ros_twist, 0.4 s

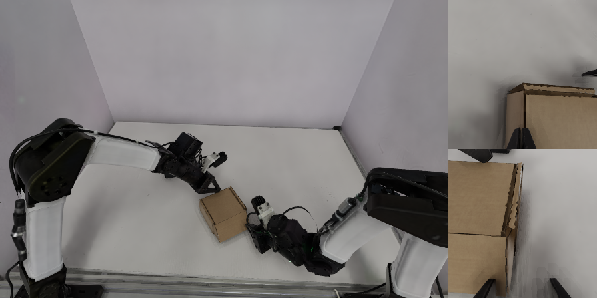R 222 -95 30, 73 46 -50, 54 -84 2, 43. L 319 29 72, 11 -68 -73, -80 -49 34, 0. Camera -172 1 675, 75 1 -66, 2 -100 1

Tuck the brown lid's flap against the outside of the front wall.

right_twist: {linear: {x: 0.000, y: 0.000, z: -0.001}, angular: {x: 0.01, y: 0.00, z: -0.01}}
right_gripper: {position: 0.044}
left_twist: {linear: {x: 0.000, y: 0.000, z: 0.000}, angular: {x: 0.00, y: 0.00, z: 0.00}}
left_gripper: {position: 0.000}
